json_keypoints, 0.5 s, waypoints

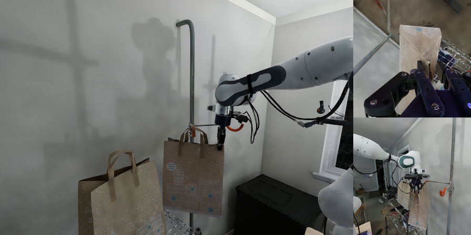R 495 -77 315, 6 2 -100, -56 83 -2, 28. Camera 79 658 605, 69 -70 -17, -71 -70 1
{"arm": {"points": [488.2, -78.7, 435.0, 508.6, -96.6, 315.6, 481.8, -56.8, 314.7]}}

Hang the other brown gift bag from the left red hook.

{"arm": {"points": [508.8, -91.2, 413.9, 519.5, -96.3, 294.0, 508.2, -79.8, 294.0]}}
